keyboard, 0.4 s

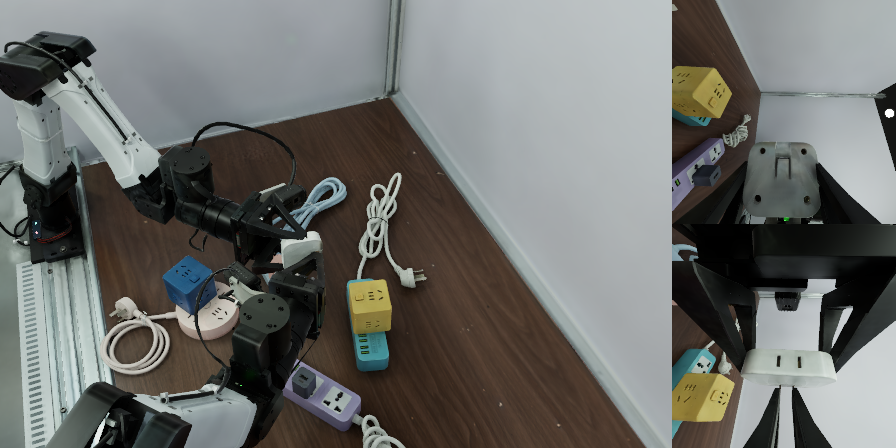R -26 696 578, 31 3 95, 1 -100 3, 14. L -52 695 605, 89 2 -45, 2 -100 0, 64. Camera 896, 0 73 69, 100 0 0

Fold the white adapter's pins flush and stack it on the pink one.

R> a39 f1 s12 q16 x14 L> a41 f1 s9 e16 x41
